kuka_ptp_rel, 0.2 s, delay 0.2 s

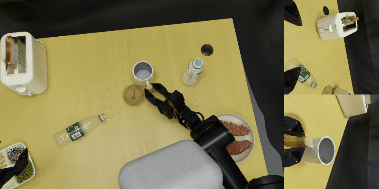R joints 13 -16 21 -120 -3 34 13, 434 -31 98, 72 51 -46, 58 -81 0, 23. L joints 33 8 61 -139 0 45 -77, 263 456 225, 75 -29 -60, -36 -93 0, 92. Camera 148 34 1139, 24 -3 -97, -13 -99 0

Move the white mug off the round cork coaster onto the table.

R: PTP_REL {A1 -0.35, A2 0.31, A3 -0.01, A4 2.82, A5 -0.36, A6 -2.11, A7 -0.20}
R: GRIP(0.0)
